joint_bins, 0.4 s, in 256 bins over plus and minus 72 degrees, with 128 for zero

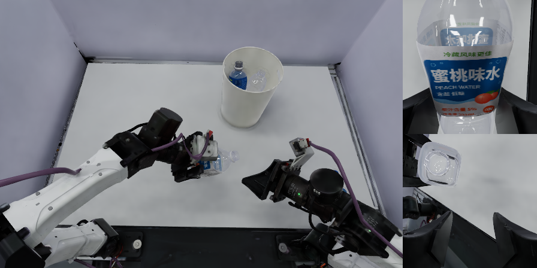R joints 43 32 33 -26 -4 46, 156 -109 202, 62 66 -42, 29 -69 -66, 55. L joints -40 76 58 -33 34 35, 203 39 163, 4 -75 -66, -100 -5 -1, 54. Camera -27 29 799, 47 0 -88, 2 -100 1

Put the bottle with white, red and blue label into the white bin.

131 140 127 146 132 131 150 128 128 128 128 128 128 40
